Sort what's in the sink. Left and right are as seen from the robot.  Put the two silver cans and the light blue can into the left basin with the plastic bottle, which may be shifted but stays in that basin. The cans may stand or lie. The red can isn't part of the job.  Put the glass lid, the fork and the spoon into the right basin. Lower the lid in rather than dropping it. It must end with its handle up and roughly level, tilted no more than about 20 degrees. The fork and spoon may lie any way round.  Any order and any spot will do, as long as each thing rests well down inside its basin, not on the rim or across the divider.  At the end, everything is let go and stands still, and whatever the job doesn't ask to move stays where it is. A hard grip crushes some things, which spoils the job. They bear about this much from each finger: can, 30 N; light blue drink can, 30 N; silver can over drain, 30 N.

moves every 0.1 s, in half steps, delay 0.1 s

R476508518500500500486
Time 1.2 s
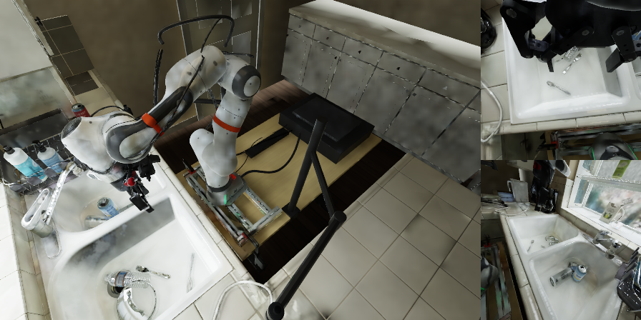C551 R419688348530595492546478414088e492609426

R454514536500500500486
R416534564498498502488
R384550582
R370568592
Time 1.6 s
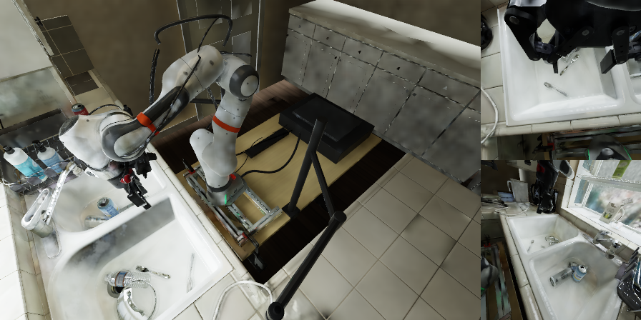C551 R411691354529595491546477414074e489608425

R368582594498498502500
R374594594498498504500
R380602594
R390610596498498506500
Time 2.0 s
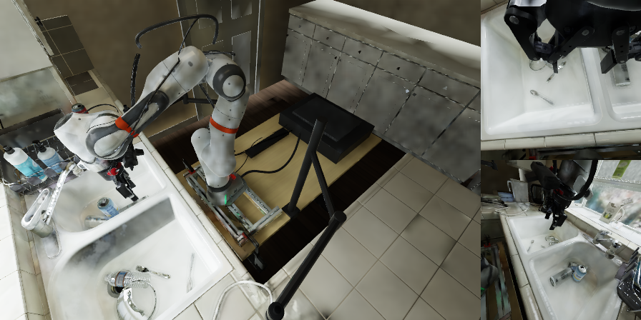C551 R393703368528595488546476414074e480605420

R398616596498500506500
R408622598496500506500
R414628600496500506500
R422634596496500506500
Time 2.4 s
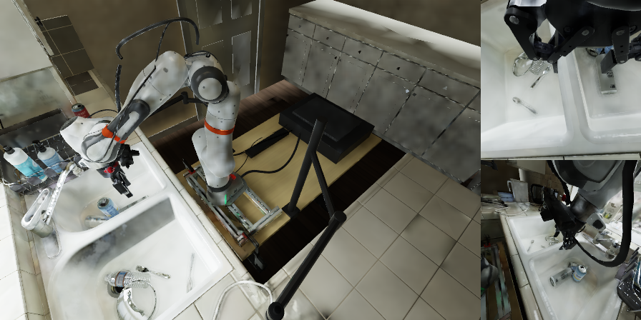C551 R379721382525596485545475415074e467604415

R428638592494502508500
R434646580492502508500
R438652574490500508500
R440648552492496508500
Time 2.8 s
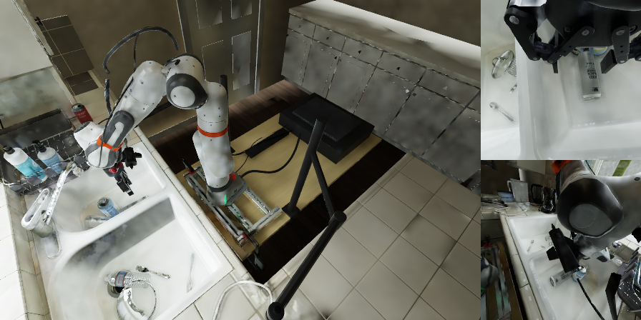C551 R370741395521596481545473415074e452606408

R438642536494492508500
R442616510498488506500
R444592490500484506500
R454558484500486504500
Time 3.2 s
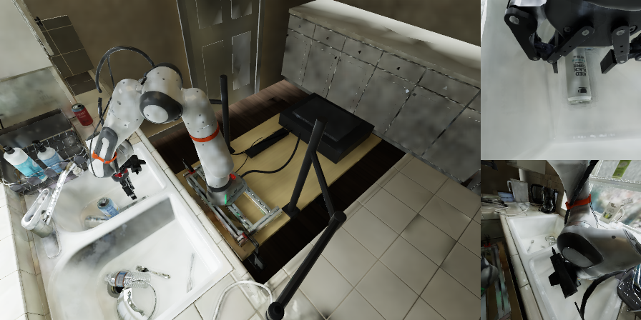C551 R365760398520596480550473418074e436611400

R466530486498492504500
R474510494
R478498500
R482494500
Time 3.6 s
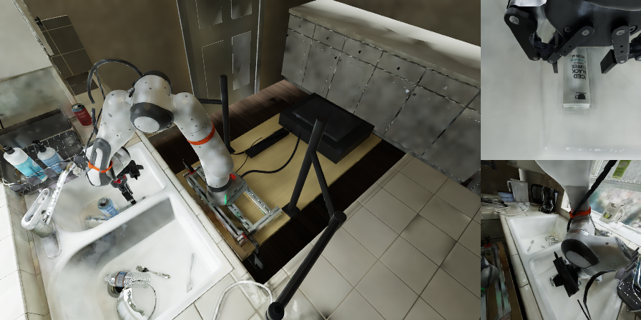C551 R362764397520596481553473419074e430614397

R484496500
R490498500
R494500500
hold
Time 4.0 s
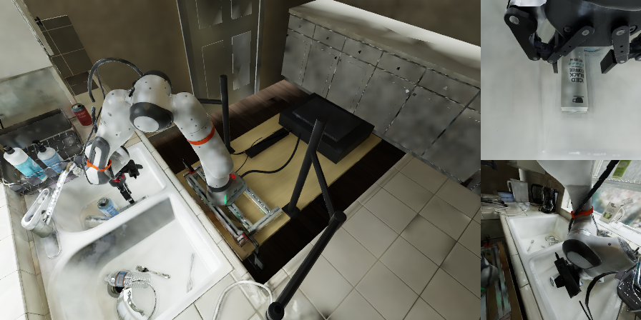C551 R361764397519596480553473420074e430614397

hold
hold
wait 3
R504522492
R506542482502502500500
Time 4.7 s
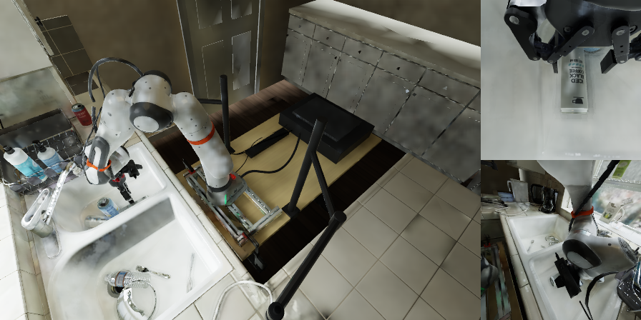C551 R360764396518596479553473420074e429615396

R512566478
R518584478
R518582486
R518572492
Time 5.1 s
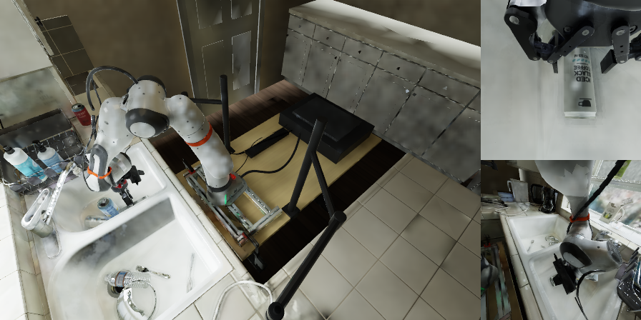C551 R362774392518596480552473419074e424619393

R512552496
R506538496
R498520498
R496508498
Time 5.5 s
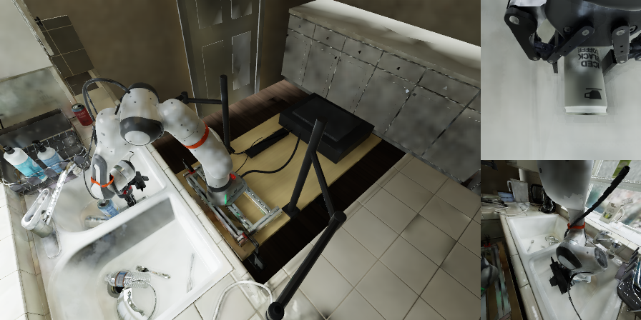C551 R364782392519596481552473419074e420623391

R494500500498500502483
R496498500498500502483
R496498500498500500485
R498498500500500500495
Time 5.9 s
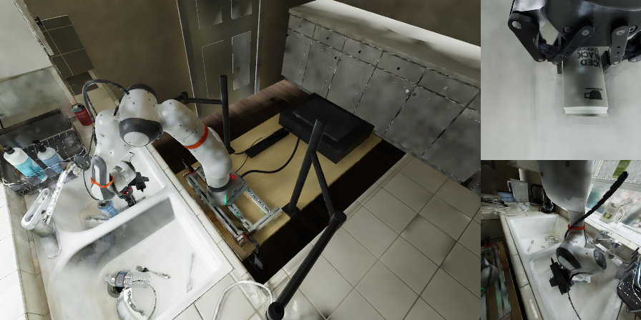C551 R364782392518596480552473419057e419623391

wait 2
R502478502
R502458508
R504418516
R508384524
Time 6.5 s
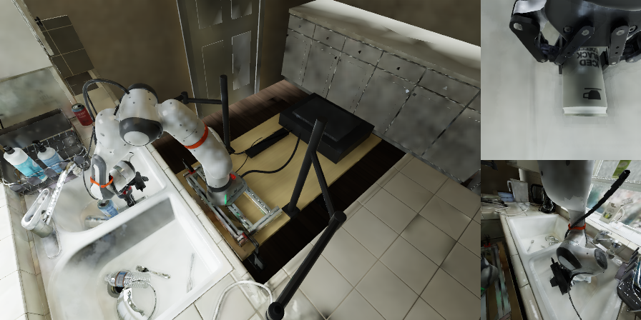C551 R362778393517597480553474419057e422620393

R516368524
R524366520
R532402512
R534440504
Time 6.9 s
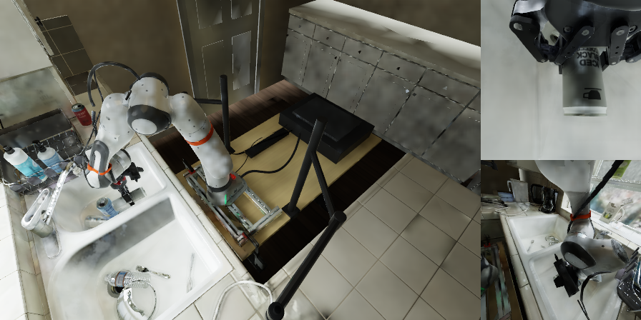C551 R360763396516597480553474420057e429615397

R536470500
R534488500502502494500
R530494502504502494500
R524492504504502494500
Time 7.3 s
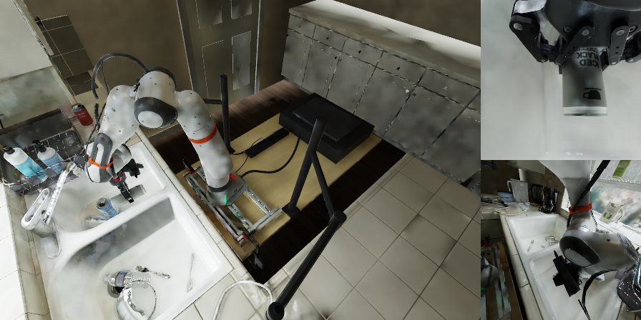C551 R362761396516596479553473419057e434612399

R518490502
R512488500
R506490500
R502494500
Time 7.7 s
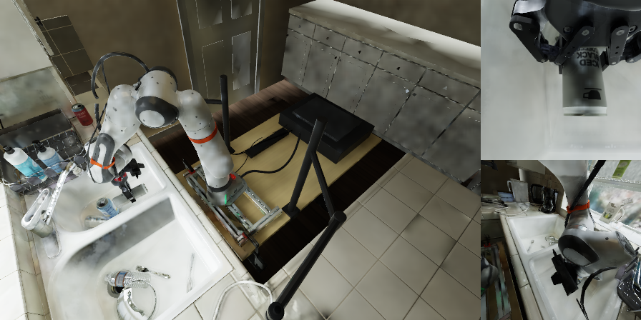C551 R364760396518596480552474419057e435612399

hold
hold
R498504500
R498504500
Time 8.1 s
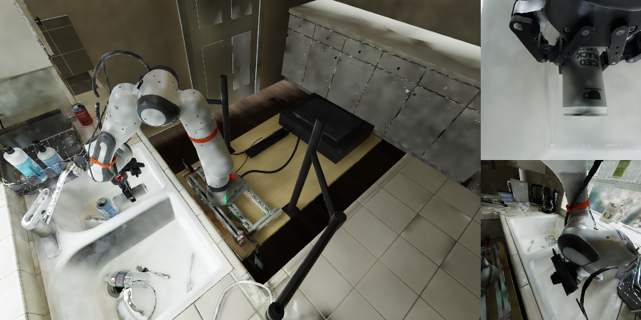C551 R364759396518596480552473419057e437611400

R498504500
R498504500
R498504500
R498504500
R498504500
R498504500
R500472500502500502500
R502440498502502504500
R512390484504506506500
R522346468504510510500
R542326442506510512500
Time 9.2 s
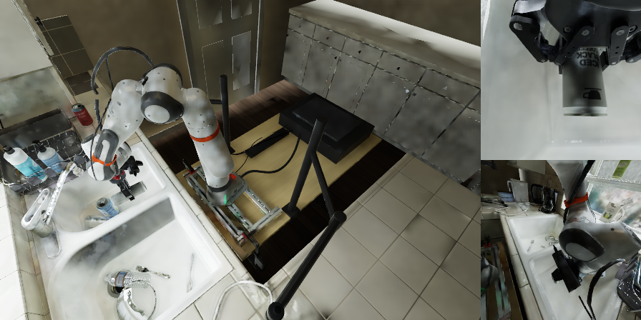C551 R364750396517597485551478417057e444608404

R560322420506510514500
R578344394506508514500
R588370376508506514500
R594410362510502514500
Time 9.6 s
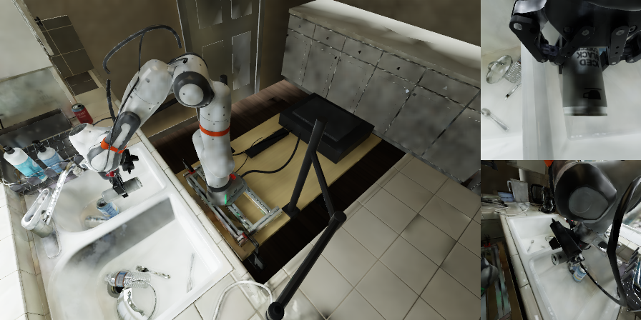C551 R371726382512599489549485414057e464604412

R594440356512500512500
R594484356512502510500
R590516358514502510500
R582562376514508510500
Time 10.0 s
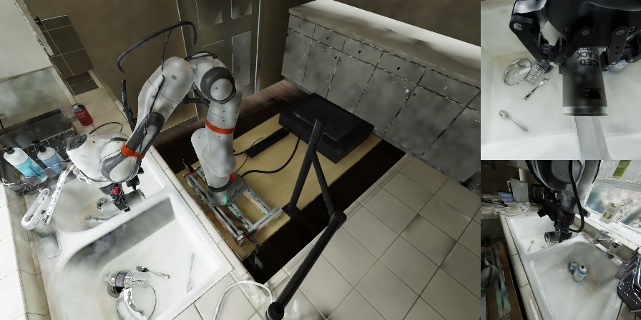C551 R387721356506600497549494413057e474604413

R572596386514512510500
R558636416514516510500
R548662438514520510500
R536678464512524508500
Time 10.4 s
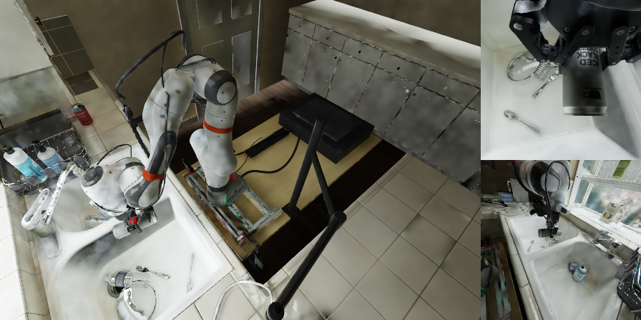C551 R397735344501600504543503410057e469604406

R530686480510526506500
R520690494508528506500
R514692502508530504500
R508684504506528502500
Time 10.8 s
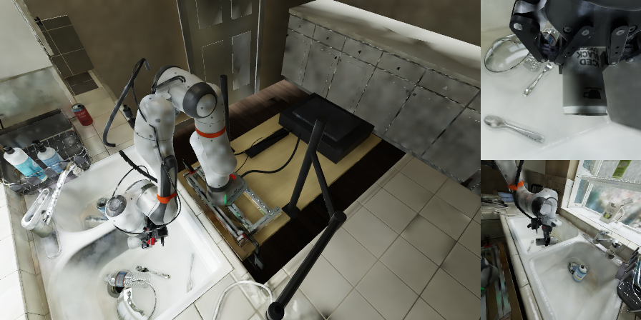C551 R402761344498599511531511405057e452608392

R504676502504524502500
R494650496502518500500
R490628488500512500500
R488598484500508502500
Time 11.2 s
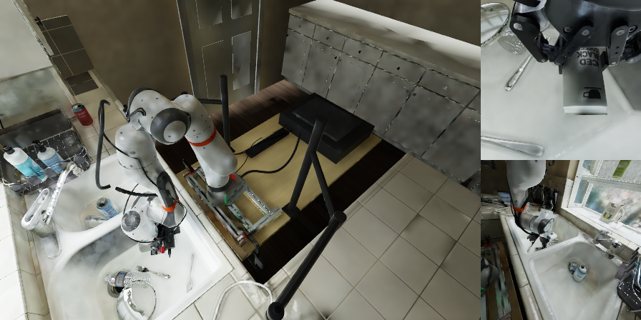C551 R404783346499599514521514403057e436617378

R488576482
R488548484
R490526484
R490512488
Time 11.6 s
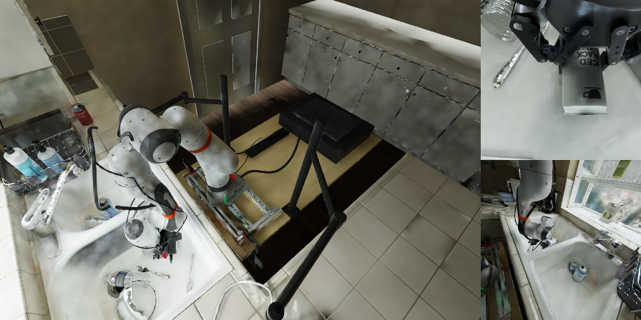C551 R404792346499599516519516403057e430624370

R490504488
R492502490
R494502490
R496504494
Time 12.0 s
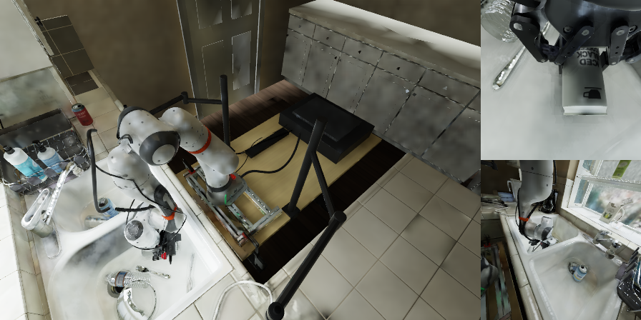C551 R403792345498599515519515403057e430625369

R498504496
R500504498
hold
hold
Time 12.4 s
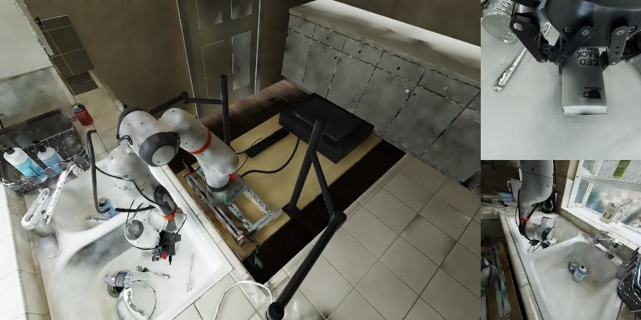C551 R402793344498599514519514403057e430625369

hold
hold
hold
R500498500500500500515
R500498500500500500515
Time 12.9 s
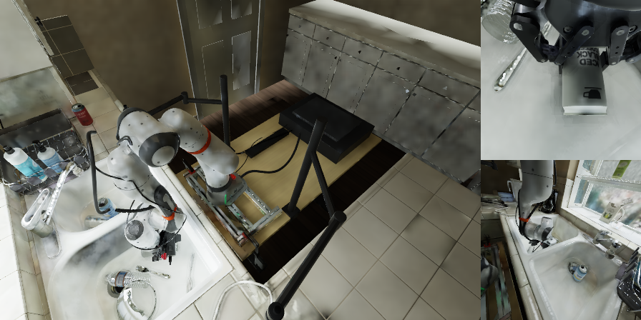C551 R402793344498599514519514403059e430625369

R500472496500500500513
R502446494
R496416472500514498500
R494390456502528498500
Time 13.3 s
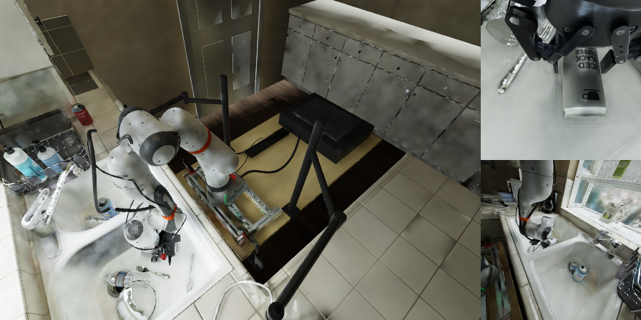C551 R402790342498599513517513402072e431623370

R484390418504548494500
R474400386504562492500
R472422360504576488470
R472442344502582484470
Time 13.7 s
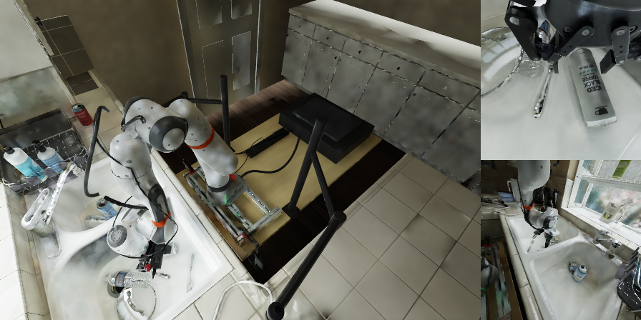C551 R396774324502599513484513402065e435619373

R474458338500584482472
R474470330498584480482
R478480338496576478492
R480482346496570478500
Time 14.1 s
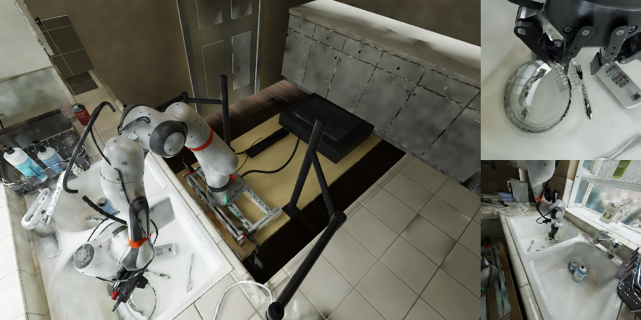C551 R390767301511599507446511416042e433623368

R488492372496558480500
R494500394498548482500
R504504430500530484500
R512504458500518486500
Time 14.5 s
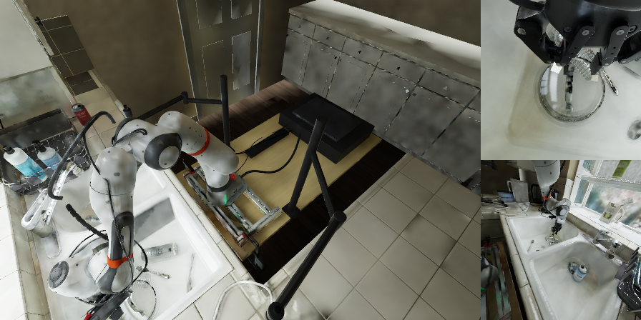C551 R387766287515599502430512429042e430628363

R518502478500508486500
R520498486500506488500
R522494490500504488500
R522492492500502488500
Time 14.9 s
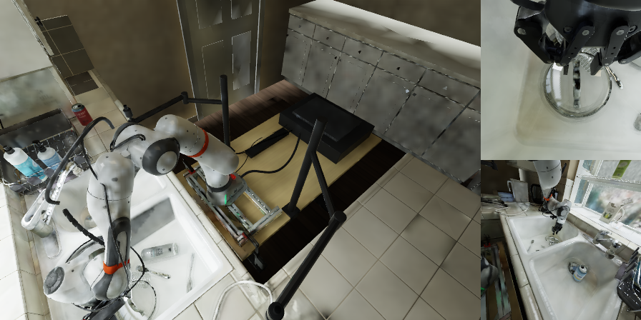C551 R387768285517599502428514432042e429631362

R518492492498500490500
R512496494498500494500
R506498496
hold
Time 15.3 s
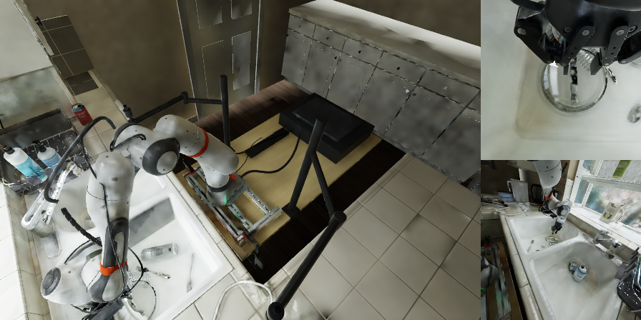C551 R389766284520598501428516433042e429631361

hold
hold
hold
R504530500496498502500
